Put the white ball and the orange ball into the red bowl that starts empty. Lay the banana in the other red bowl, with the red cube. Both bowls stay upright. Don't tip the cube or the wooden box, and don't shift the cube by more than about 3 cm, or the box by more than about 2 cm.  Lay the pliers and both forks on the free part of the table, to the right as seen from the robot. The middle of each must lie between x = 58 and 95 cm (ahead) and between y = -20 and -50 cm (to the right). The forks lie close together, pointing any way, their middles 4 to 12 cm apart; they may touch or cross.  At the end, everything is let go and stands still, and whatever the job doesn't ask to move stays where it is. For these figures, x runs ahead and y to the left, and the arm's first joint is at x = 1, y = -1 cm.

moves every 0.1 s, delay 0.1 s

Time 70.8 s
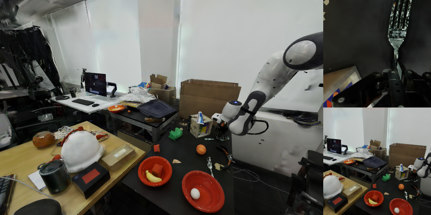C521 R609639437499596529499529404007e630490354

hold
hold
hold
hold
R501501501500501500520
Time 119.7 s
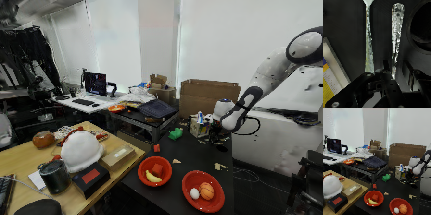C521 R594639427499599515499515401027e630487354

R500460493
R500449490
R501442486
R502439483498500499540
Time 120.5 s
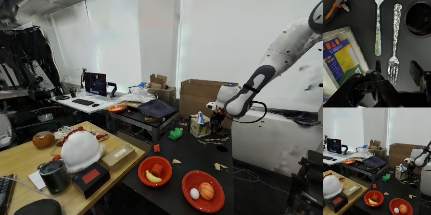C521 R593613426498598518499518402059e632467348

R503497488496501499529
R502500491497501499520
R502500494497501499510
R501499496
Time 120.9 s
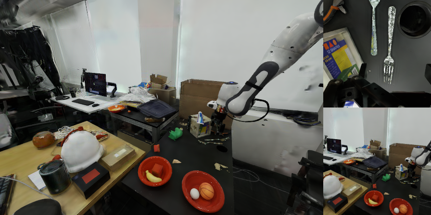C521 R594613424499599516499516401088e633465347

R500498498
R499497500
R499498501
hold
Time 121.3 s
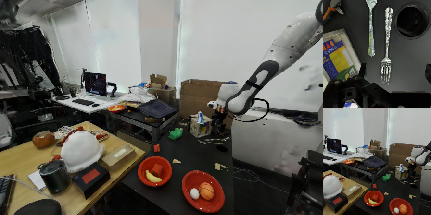C521 R594612423500599515499515401088e633464347

hold
hold
hold
hold
hold
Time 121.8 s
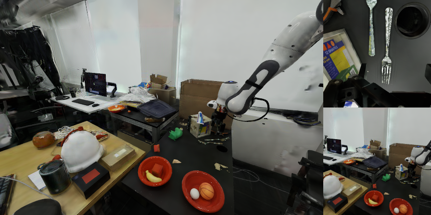C521 R594612423500599514499514401088e633464347

hold
hold
hold
hold
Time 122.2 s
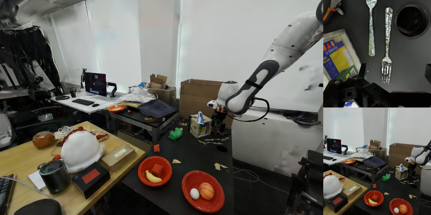C521 R594612423500599514498514401088e633464347

hold
hold
hold
hold
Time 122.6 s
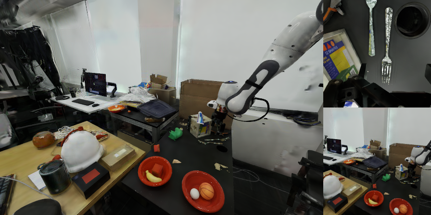C521 R594612423500599514498514401088e633464347

done
